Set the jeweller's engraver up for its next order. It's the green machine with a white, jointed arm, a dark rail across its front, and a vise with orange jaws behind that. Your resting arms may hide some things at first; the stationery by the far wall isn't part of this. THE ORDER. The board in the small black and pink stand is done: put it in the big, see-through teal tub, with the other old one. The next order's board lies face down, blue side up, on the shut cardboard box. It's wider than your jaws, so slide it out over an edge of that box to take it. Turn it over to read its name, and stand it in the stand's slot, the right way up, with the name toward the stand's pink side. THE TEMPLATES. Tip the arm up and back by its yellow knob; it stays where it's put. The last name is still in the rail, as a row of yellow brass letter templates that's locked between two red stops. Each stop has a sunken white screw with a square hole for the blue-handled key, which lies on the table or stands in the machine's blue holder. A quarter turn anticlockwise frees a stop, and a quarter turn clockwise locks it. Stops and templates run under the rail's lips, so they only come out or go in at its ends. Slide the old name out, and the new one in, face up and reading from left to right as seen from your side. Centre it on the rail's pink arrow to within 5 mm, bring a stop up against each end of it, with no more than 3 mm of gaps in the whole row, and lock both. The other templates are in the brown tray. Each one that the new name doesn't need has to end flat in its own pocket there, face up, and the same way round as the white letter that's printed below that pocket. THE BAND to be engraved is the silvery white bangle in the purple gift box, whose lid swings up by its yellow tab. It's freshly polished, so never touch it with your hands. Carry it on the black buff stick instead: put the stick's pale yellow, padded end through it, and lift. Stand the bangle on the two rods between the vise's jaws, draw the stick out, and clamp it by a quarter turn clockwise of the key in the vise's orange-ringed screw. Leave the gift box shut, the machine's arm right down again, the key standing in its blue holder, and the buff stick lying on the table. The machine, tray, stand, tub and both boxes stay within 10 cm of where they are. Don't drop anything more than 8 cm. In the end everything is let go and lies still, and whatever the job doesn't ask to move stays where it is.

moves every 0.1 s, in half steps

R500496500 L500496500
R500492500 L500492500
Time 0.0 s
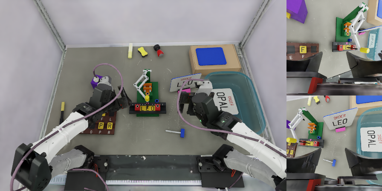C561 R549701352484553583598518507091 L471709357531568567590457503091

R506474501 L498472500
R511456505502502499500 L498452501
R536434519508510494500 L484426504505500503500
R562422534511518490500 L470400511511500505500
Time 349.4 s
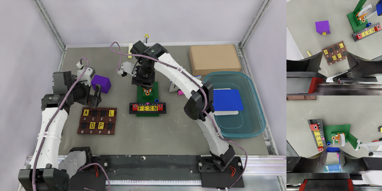C561 R501703377470595507507495600044 L439691358529571564591500459091

R503524497493500494490
R505530495492500492490
R503536495492500492490
R505542495490500491490
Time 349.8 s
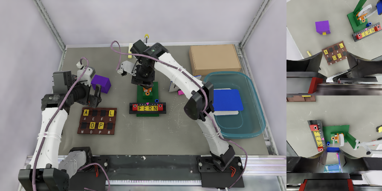C561 R500702377469595508507494600044 L439691358529571564591500459091

R506548493488500489490
R506550493488500489490
R506548493488500489490
R506546493488500489490
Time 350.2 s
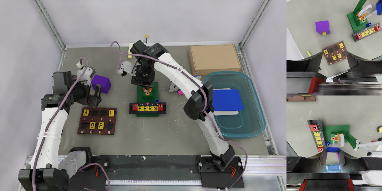C561 R500703377469595507507495600044 L439691358529571564591500459091

R506544493490500489490
R506542493490500489490
R506540491490500489490
R508538494490500491490
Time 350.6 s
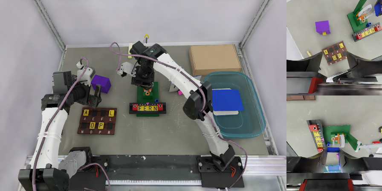C561 R500705377471595506507496600044 L439691358529571564591500459091

R508530494492500492490
R506516493495500495490
R503508495
R503502495
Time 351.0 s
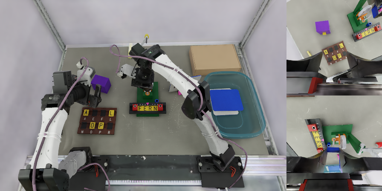C561 R500708377473596504507498600044 L439691358529571564591500459091

R503500495
R503500495
R503500497
R503500497
R503500497
R503500497
R503500497
R503498497
R503498497
R503498497
R503498497
R503496497
R503496497
R502500499500500502490
R502504500
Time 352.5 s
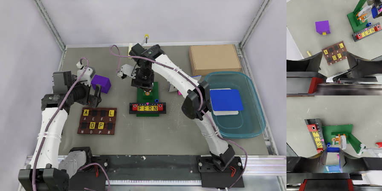C561 R500709377473596504507498600044 L439691358529571564591500459091

R500506502499502504490
R499508504
R499508504
R499508504
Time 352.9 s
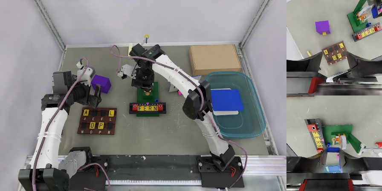C561 R500709377473596505507497600044 L439691358529571564591500459091

R499508506499504504490
R499508506499508504490
R499508506497524505490
R498508508496538507490
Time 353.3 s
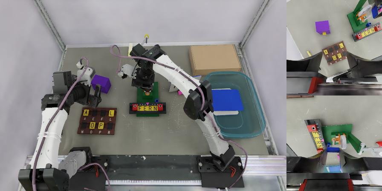C561 R501709377472596506511497599044 L439691358529571564591500459091

R498508508496562507490
R499508510494580509490
R499508510494594509490
R499508510494602509490
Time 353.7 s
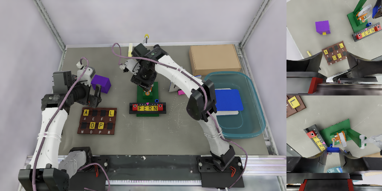C561 R501709378471595514542500591044 L439691358529571564591500459091

R501508511494606509490
R501508511492610508490
R501508511492610508490
R503508511492612508490
